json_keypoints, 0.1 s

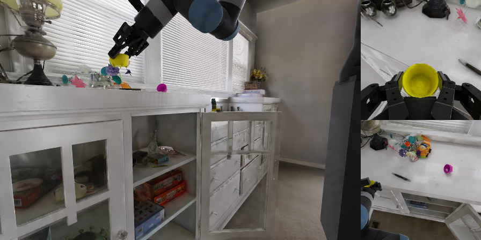R 623 105 489, 70 23 -67, 31 -95 0, 55. Camera 188 500 352, 48 -87 -11, -87 -49 0
{"arm": {"points": [538.7, 77.0, 570.0, 611.2, 140.4, 489.3, 634.6, 69.6, 489.2]}}

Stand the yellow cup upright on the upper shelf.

{"arm": {"points": [538.5, 68.2, 558.1, 616.9, 112.3, 476.9, 627.8, 79.4, 476.9]}}
